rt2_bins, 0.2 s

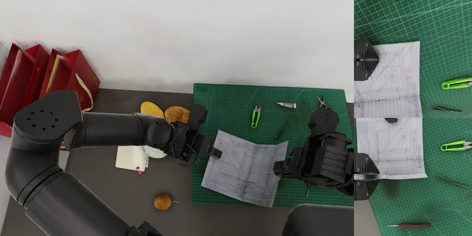R 220 -100 148, 0 0 -100, -33 -95 0, 9. L 283 65 15, -5 -55 -84, -35 -78 53, 0. Camera 131 207 856, 32 1 -95, 5 -100 1

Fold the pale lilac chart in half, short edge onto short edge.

0 135 148 133 127 129 127 255 128 128 128 128 128 128 255
